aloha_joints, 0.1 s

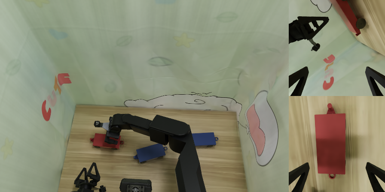R joints -66 -5 96 -60 -71 18 58, 414 174 101, -6 31 -95, 99 -7 -8, 99. L joints -46 -23 -5 122 -111 -4 -18, 224 257 140, 99 1 -14, -12 62 -78, 99. Camera 10 -37 1319, 47 3 -88, 5 -100 -1
[-0.794, -0.393, -0.080, 2.132, -1.944, -0.070, -0.316, 0.99, -1.154, -0.093, 1.678, -1.046, -1.236, 0.316, 1.011, 0.99]

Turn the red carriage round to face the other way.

[-0.799, -0.397, -0.079, 2.132, -1.944, -0.068, -0.315, 0.99, -1.130, -0.114, 1.679, -1.071, -1.183, 0.273, 1.001, 0.99]
